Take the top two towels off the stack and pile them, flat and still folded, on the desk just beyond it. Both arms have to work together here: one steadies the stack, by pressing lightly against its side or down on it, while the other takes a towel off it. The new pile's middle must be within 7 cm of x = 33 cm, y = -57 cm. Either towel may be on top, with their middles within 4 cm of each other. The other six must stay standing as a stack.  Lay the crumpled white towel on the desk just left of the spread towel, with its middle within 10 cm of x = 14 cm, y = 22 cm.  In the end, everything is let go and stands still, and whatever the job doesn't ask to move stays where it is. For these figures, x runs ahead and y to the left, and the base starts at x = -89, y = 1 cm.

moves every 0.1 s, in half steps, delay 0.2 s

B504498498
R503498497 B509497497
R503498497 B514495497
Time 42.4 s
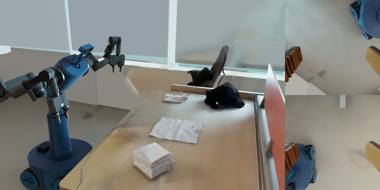C520 R381674622520598493467500406068 L440662863489599505418494443068

B517494496
B518493495
B517493495
B517493495
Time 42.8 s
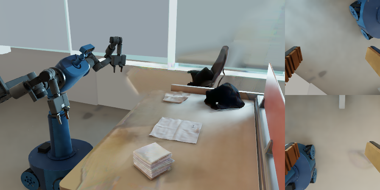C520 R383674620519598493467500406068 L444662861489599505418494443068

B517493495
B517493494
B518493495
B518493495
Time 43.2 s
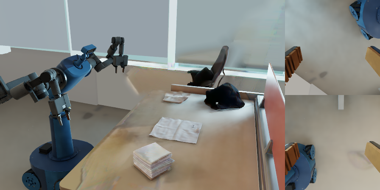C520 R386674615519598493466500406068 L449662856489599505417494444068

B518493495
B517494495
B517494494
B517494494
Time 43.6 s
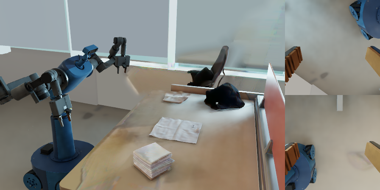C520 R388674612519598492465500406068 L453662852489599505417494445068

B517493495
B518493495
B518493495
B518493495
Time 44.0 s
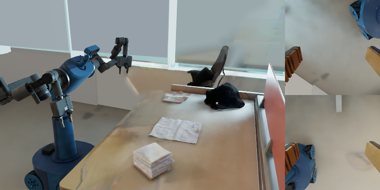C520 R390674609519598492464500407068 L458662848489599505416494445068

B517493495
B517493495
B517493495
B517493494
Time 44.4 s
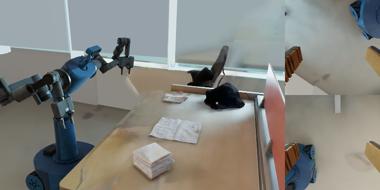C520 R393674605519598492463500407068 L463662843489599505416494446068

B518493495
B518493495
B518493495
B518494495
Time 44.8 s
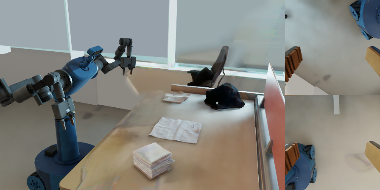C520 R395674601519598492462500407068 L467662839489599506415494447068

B517494495
B517494494
B517493494
B517493495
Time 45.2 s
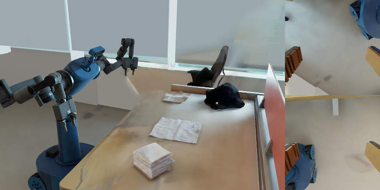C520 R398674597519598492461500408068 L472662834489599506415494448068

B518493495
B518493495
B518493495
B517493495
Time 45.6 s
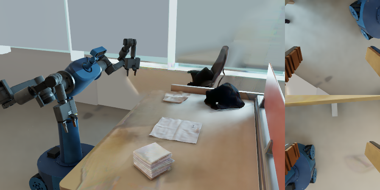C520 R400674593519598492461500408068 L476662830489599506414494449068

B517493495
B517493495
B517493495
B518494494
